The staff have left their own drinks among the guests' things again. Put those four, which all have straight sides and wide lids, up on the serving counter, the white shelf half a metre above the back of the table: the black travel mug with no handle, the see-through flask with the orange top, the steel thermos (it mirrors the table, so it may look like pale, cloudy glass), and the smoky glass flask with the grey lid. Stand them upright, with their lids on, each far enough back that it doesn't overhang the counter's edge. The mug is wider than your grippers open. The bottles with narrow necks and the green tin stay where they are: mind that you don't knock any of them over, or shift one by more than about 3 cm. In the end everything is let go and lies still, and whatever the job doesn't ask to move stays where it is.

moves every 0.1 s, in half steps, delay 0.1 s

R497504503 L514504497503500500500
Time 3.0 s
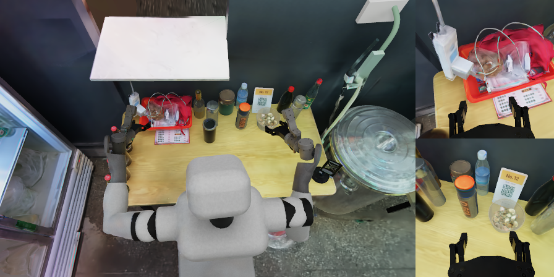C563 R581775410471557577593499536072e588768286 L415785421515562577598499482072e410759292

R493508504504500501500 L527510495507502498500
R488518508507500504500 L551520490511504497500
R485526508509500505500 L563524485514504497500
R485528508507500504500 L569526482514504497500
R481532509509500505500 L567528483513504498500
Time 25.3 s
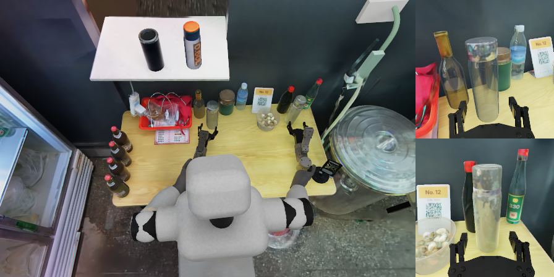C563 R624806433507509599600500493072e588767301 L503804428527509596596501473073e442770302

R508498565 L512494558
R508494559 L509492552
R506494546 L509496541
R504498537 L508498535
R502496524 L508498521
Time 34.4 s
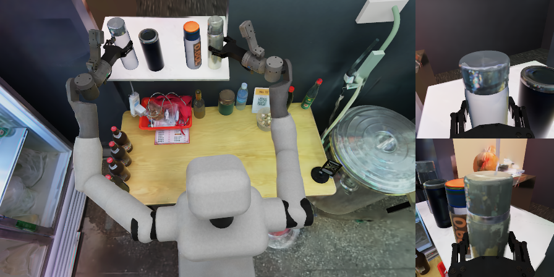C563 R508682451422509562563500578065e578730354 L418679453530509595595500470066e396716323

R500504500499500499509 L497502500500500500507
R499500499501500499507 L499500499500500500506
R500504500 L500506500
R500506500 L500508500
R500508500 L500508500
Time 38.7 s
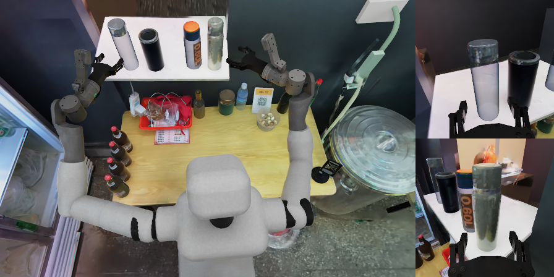C563 R526683437422509563563500578072e593737345 L411679431530509595595500470072e386718303

hold
hold
hold
hold
hold
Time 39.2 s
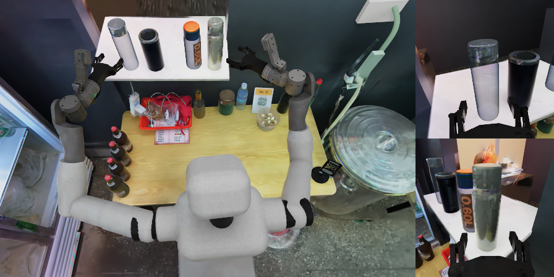C563 R526683437422509563563500578072e593737345 L411679431530509595595500470072e386718303

done
